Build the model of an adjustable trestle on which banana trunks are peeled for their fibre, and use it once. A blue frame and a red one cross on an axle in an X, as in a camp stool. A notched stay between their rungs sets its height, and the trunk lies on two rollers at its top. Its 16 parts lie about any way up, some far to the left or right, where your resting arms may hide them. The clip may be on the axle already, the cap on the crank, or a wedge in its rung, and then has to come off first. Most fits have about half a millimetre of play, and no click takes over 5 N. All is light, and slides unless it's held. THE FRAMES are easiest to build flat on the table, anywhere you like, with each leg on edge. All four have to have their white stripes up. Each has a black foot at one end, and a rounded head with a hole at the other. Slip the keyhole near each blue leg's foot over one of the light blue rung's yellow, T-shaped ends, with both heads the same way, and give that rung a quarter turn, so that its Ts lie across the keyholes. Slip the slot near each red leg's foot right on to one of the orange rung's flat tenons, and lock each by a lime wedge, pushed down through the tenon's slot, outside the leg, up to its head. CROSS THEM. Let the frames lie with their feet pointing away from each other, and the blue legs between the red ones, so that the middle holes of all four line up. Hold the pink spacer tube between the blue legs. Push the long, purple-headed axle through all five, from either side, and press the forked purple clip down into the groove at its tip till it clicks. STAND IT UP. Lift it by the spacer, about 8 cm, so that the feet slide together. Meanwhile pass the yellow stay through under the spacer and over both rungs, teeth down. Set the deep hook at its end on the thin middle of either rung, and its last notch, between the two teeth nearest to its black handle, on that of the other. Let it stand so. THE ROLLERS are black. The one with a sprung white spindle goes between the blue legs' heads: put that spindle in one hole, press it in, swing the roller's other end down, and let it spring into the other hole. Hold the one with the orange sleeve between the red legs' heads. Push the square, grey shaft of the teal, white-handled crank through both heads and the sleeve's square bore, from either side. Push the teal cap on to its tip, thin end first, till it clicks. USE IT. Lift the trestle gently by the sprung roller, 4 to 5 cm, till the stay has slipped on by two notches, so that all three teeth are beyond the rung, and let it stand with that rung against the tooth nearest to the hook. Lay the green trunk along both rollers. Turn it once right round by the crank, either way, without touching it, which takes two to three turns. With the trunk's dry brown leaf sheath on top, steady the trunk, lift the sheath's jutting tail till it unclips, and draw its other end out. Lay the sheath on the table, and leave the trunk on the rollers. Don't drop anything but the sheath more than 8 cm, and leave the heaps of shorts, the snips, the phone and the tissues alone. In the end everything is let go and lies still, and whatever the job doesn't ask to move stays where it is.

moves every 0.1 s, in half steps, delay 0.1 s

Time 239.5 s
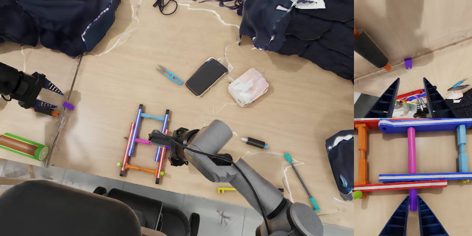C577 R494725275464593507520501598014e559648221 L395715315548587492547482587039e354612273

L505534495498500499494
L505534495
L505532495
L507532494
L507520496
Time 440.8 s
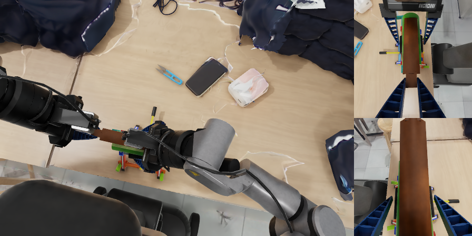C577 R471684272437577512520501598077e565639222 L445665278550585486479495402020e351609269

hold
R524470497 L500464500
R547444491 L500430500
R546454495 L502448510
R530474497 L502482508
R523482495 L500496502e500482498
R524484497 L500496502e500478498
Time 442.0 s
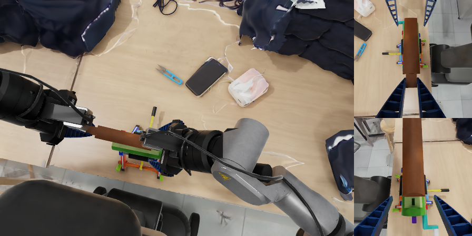C577 R484671269437576513520500598077e573628216 L445656278550586486480496402020e351602269

R514492497
R512492497 Le500486498
R512492497 Le500484498
R512494497 L495502503
R510496498
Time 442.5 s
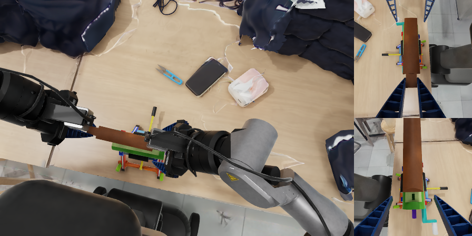C577 R486668269437576513520500598077e575626214 L446656278550585485479495402020e351601269

R508496498
R508496498
R510496498
R510496498
R510494498
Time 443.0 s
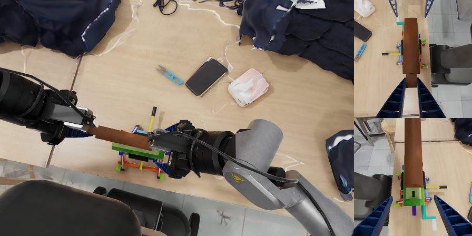C577 R488667268437576513520500598077e575624212 L445656278550585486480495402020e351601269

R510494498
R510496498
R510496498
R508496498
R506498501
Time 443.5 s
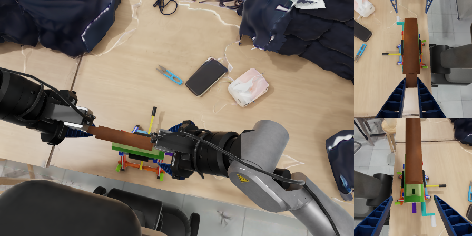C577 R490665268437576513520500598077e576622211 L445656278550585486480495402020e351600269

R504500501
Le500490500
Le500490500
hold
L503502503e500502500
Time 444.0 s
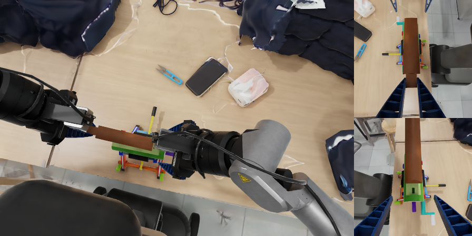C577 R490665268437577513520500598077e576622211 L445656278550585486479495402020e351601269

L506506517499498494490e500510500
L512514534495496487490e498526499
L514528550492494481490e496540499
L509544566493492479490e495550495
L495564577493486479490e493560487
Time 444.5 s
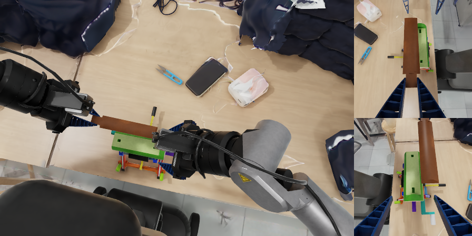C577 R490665268437577513520500598077e576622211 L447662289560579486482496402020e350607267

L476586582495482481490e491566478
L455608580498478484490e488568468
L432630571497474488490e489568460
L410646556499472494490e489564453
L393652533500472502490e490558449
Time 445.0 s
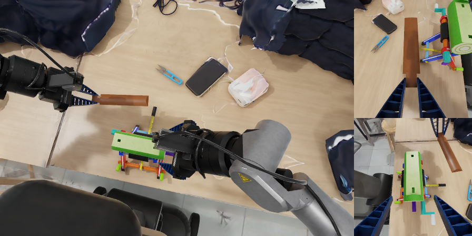C577 R490665268437577513520500598077e576622211 L435686308571571497498498400019e347621261

L385650510500476508490e492550446
L387638491498480511490e495542450
L398616478498482511490e496532456
L422588473500486508490e496522464
L454554480499492504490e499514478
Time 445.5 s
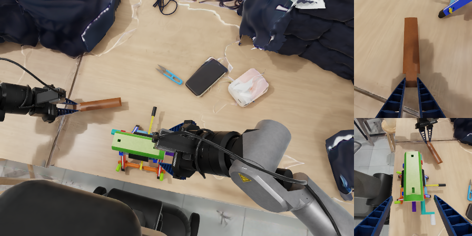C577 R490665268437577513520500598077e576622211 L405722308563577511517500401019e345632249

L486522491e501508494
L502504500
L504502499
L504502499
L504502499
L504502499
L504502499
hold
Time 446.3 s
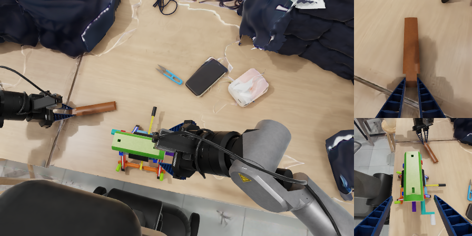C577 R490665268437577513520500598077e576622211 L403724307563577511518499402019e345634247

hold
L502500501500502500521
L500500502500500500521
L500500500500500500516
hold
hold
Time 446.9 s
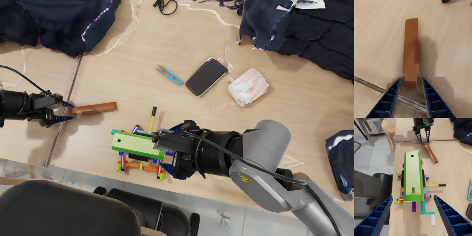C577 R490665268437577513520500598077e576622211 L403724307563577511518500402039e345633247

hold
hold
L500454500
L500410500
L491390506
L492392502
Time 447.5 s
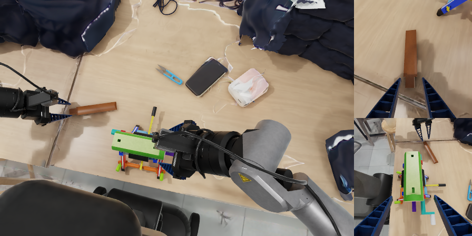C577 R490665268437577513520500598077e576622211 L404710307564576511518499402039e342625246

L494438501
L495482503
L496500499
L496500501
L496500501
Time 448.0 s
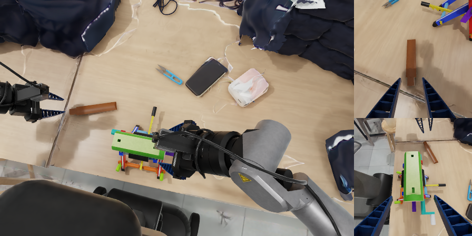C577 R490665268437577513520500598077e576622211 L404702307564576511518499402039e340616246

L495498503
L496498501
L498500500
hold
hold
hold
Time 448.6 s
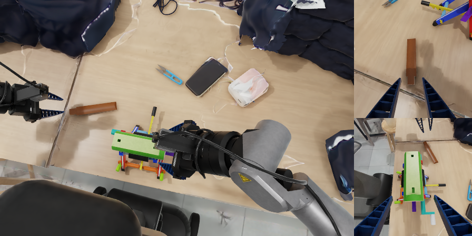C577 R490665268437577513520500598077e576622211 L404702307563577511518499402039e339616246

hold
hold
hold
hold
hold
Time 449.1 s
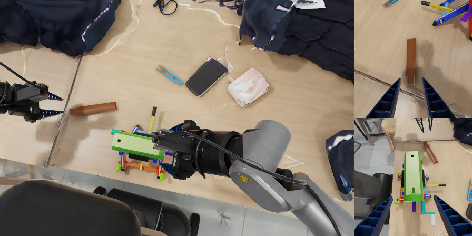C577 R490665268437577513520500598077e576622211 L404702307563577511518499402039e339616246

hold
hold
hold
hold
hold
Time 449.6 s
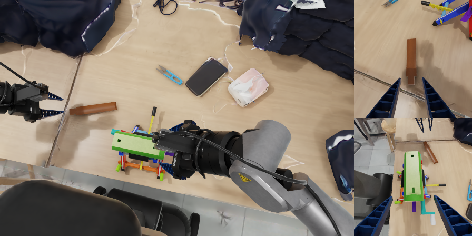C577 R490665268437577513520500598077e576622211 L404702307563577511518499402039e339616246

done
